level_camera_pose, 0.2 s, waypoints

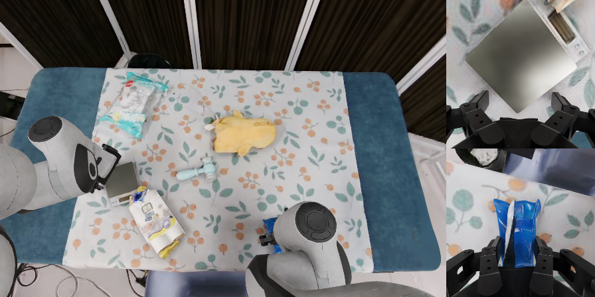R 163 796 55, 1 100 -1, -97 1 -23, 41. L -368 827 251, 0 100 0, -38 0 -93, 85. Camera 842, 0 92 38, 100 0 0
R541699264501600499403501477041 L408707313500600500462500407085

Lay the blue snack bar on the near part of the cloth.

R540703265499600500403499477001
